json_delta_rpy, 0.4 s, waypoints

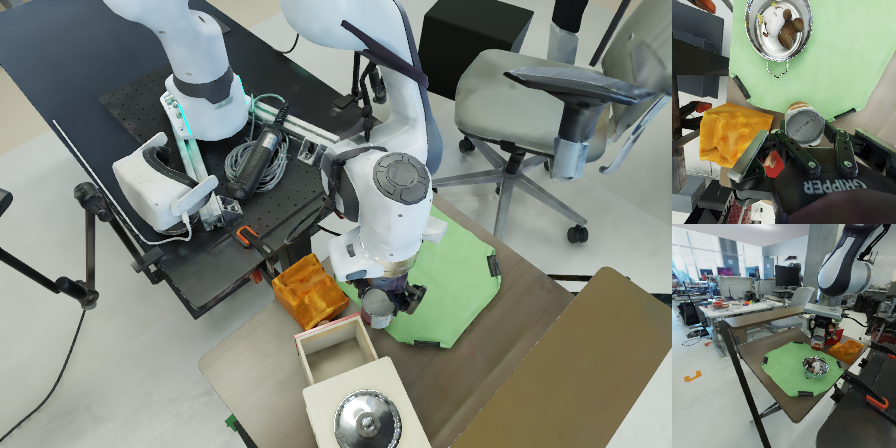R 552 -14 67, 1 0 -100, 94 33 1, 66. Camera 760 -299 810, -43 37 -82, 65 76 0

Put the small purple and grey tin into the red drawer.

{"arm": {"position": {"x": -1.1, "y": -9.0, "z": 103.7}, "rotation": {"roll": -0.2, "pitch": 0.4, "yaw": 2.8}, "grip": 0.29}}
